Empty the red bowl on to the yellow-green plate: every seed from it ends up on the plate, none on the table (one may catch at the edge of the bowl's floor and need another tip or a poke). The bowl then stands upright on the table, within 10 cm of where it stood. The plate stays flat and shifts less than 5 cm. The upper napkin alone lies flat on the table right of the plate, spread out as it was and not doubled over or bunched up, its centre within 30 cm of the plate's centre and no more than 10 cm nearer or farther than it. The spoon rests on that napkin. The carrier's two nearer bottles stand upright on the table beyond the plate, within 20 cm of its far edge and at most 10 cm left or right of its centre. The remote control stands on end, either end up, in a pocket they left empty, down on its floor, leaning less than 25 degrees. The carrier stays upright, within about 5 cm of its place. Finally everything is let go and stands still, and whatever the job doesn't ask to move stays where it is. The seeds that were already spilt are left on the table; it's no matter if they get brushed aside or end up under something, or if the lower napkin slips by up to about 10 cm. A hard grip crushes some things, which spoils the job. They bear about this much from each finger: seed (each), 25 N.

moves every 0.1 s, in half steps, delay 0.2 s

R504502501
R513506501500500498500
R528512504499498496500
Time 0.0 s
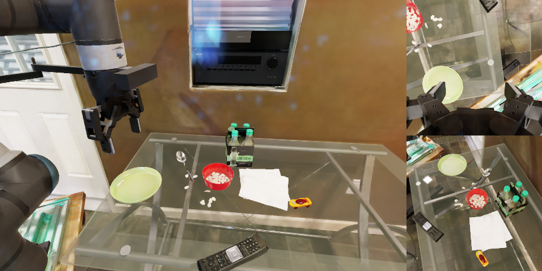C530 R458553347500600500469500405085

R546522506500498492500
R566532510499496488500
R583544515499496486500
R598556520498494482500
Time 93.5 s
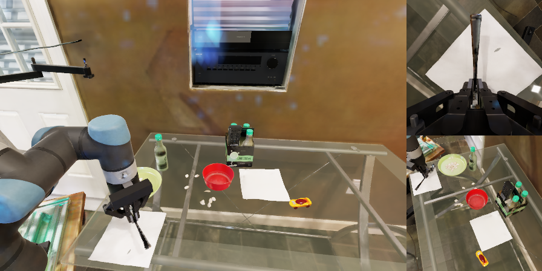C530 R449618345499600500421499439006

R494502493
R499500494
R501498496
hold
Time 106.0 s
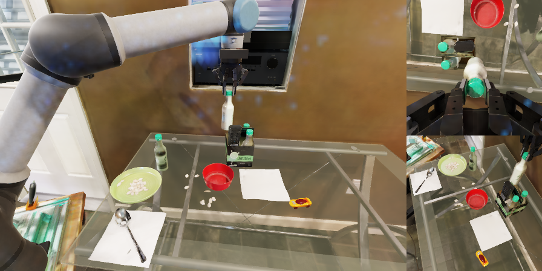C530 R526554441500600499400500503023

R480476502
R488484501
R494488501
R498492500
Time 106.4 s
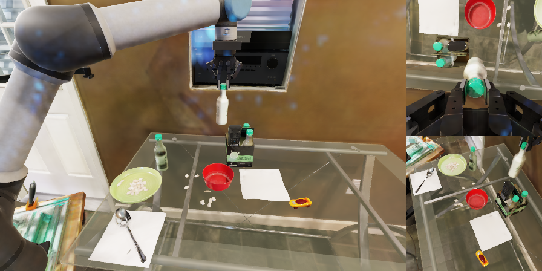C530 R522549441500600499400500503023

hold
hold
hold
hold
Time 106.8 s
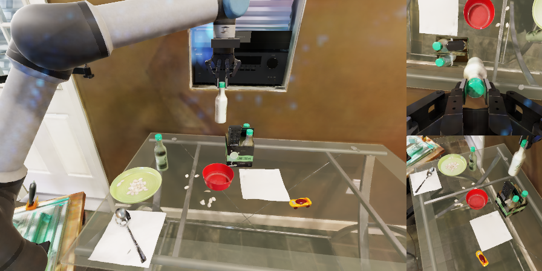C530 R521547441500600499400500502023

hold
hold
R502504500
R502504500
R502506500
R502506500
R502504500
R500504500
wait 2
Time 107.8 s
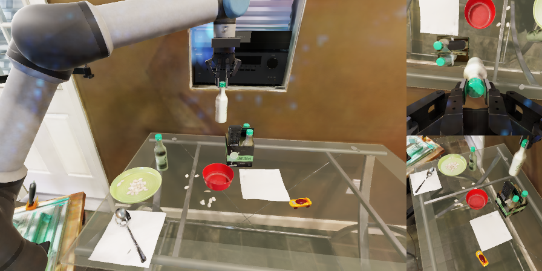C530 R521547441500600500400500502023

hold
R498504498
R489512498
R478524494
R463538492
R446552487
R426568481
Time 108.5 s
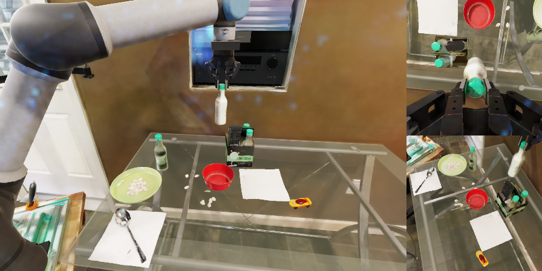C530 R520550441500600499400500503023

R406584473
R390596464
R374606456
R364612448
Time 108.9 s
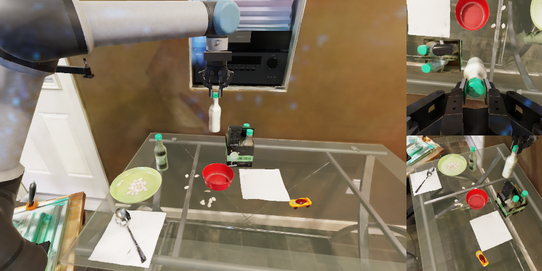C530 R513559438500600499400500503023

R356614439
R353612436
R359604434
R370592438
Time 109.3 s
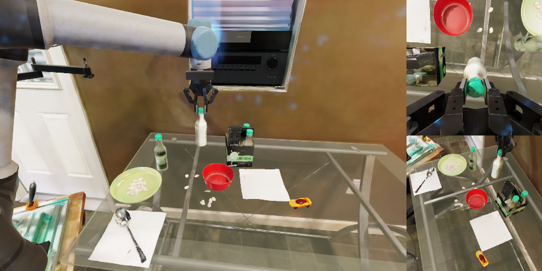C530 R498573432500600499400500503023

R388574446
R415554459
R444532475
R466516487
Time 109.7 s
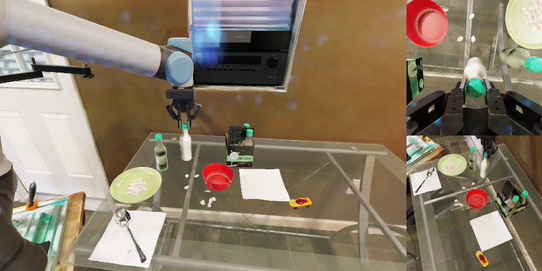C530 R481586424500600499400500503023

R482504494
R489498498
R494494501
R497494503
